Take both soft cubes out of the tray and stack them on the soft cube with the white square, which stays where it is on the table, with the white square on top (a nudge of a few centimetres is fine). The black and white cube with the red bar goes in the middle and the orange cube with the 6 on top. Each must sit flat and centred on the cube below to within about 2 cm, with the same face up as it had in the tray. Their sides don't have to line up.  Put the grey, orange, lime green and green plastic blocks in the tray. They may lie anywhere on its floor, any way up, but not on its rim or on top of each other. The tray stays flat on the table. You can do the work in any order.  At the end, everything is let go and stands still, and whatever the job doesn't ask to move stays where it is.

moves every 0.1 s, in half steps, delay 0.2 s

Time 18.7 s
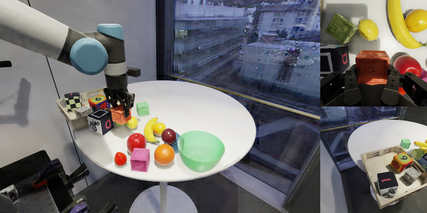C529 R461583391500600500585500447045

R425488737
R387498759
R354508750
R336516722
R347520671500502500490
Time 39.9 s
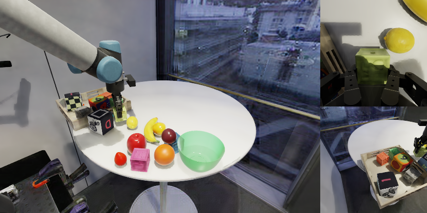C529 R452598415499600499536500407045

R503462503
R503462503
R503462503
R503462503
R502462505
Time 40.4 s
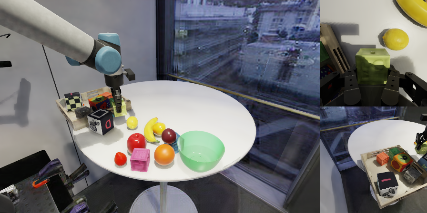C529 R452591415499600499536500407045

R502462505
R503462503
R503462503
R503462503
R503472503
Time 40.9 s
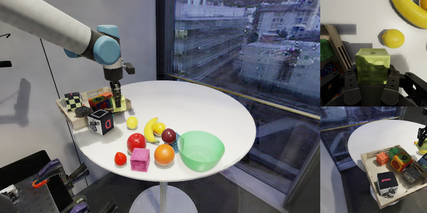C529 R452585415499600499536500407045

R501482503
R501490503
R501492503
R501494503
R501496503
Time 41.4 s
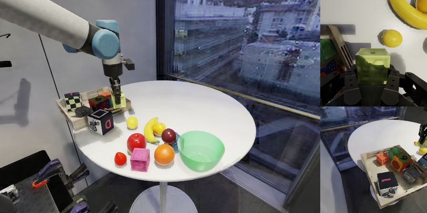C529 R452582415499600499536500407045

hold
hold
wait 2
R484500524
R442498585500496500490
R377496661500492500490
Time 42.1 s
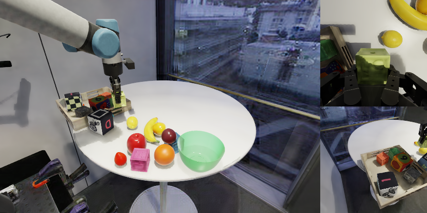C529 R452581416500600500536500407045

R311500711500488500490
R360504644500492500490
R340512628500492500490
R334514610498494499490
R323516610498492499490
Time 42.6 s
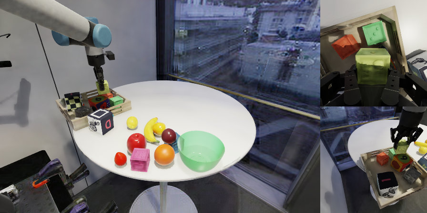C529 R424580448500600501542501409045

R414512546
R479510509
R500506500
R500506500
R500504500
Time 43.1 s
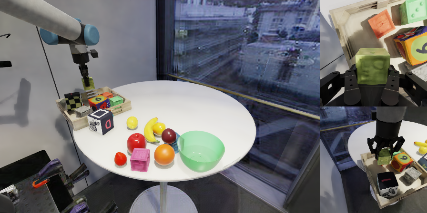C529 R401581463500600500546500411045

hold
hold
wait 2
R501512498
R501524498
R501532498
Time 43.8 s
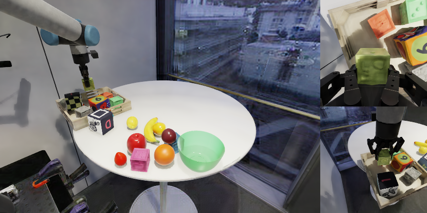C529 R401582463500600500545500411045

R501534498
R499534497
R500536496
R500536496
R500536496
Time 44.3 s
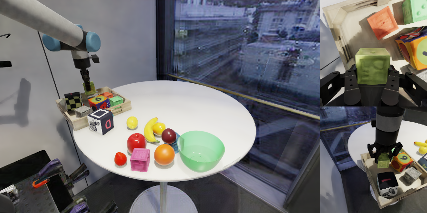C529 R401588463500600500545500411045

R499536497
R499536497
R500536496
R500536496
R500536496
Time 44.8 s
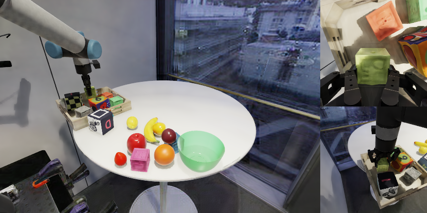C529 R401595463500600500545500411045

R499536497
R500530496
R500526496
R500518496
R500514496
